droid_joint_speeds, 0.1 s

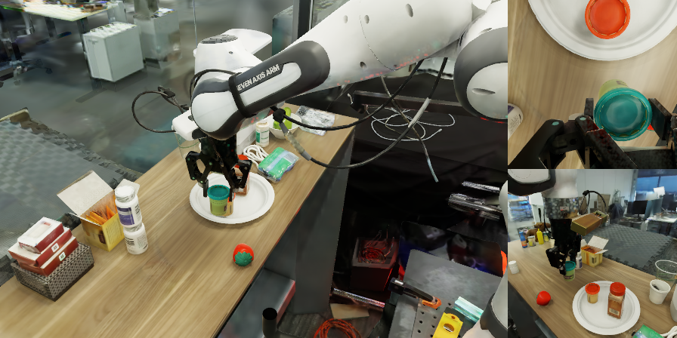R joints 39 21 -41 -110 19 126 -118, 617 18 125, 3 4 -100, -96 -27 -4, 51. Camera 201 630 702, 39 -72 -57, -88 -47 0

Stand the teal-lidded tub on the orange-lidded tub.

[-0.35, 0.22, 0.06, 0.29, 0.12, -0.09, -0.29, 0.87]
